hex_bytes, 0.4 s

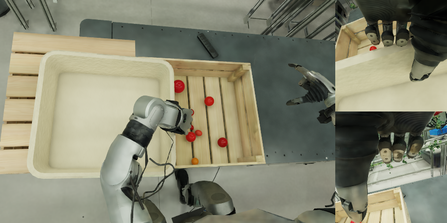R 489 547 245, -35 93 12, 1 13 -99, 93, tips -19 -53 135, -20 -170 125, 3 -89 86, 15 -87 85, 32 -94 83. L 151 672 141, -37 93 8, 93 37 -3, 42, tips -2 75 135, -2 131 137, 9 87 86, 22 90 85, 37 96 78. Camera 1019, 21 94 26, 98 -22 0

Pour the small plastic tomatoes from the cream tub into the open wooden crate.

8008008008008008000008008008008008008008008008008008008008008008008068277C77DB8038054537EC7BC80C7EA8667FE800800800800800800800800800
